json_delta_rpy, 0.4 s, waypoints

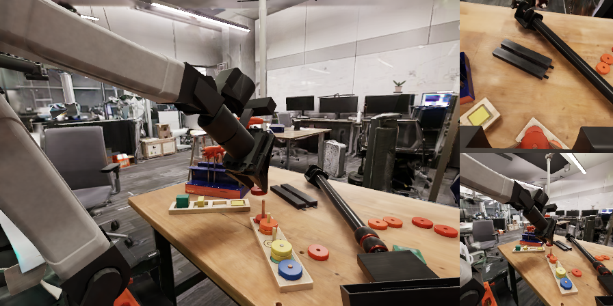R 330 8 100, 74 2 -67, 9 -99 8, 32. Camera -11 -314 276, 63 75 -21, 76 -64 -3

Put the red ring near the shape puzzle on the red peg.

{"arm": {"position": {"x": 4.2, "y": -7.3, "z": -3.3}, "rotation": {"roll": -0.6, "pitch": 0.7, "yaw": 0.2}, "grip": 0.00}}
